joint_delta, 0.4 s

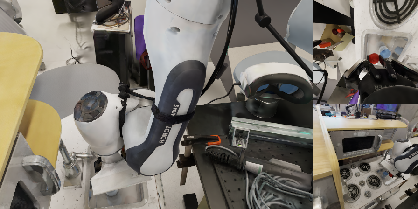R joints -4 51 -6 -112 -18 157 91, 539 -114 48, -11 -16 -98, 98 13 -13, 42. Camera 487 277 697, -7 -71 -70, -99 10 0

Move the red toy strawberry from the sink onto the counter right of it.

R495478507480500489497460
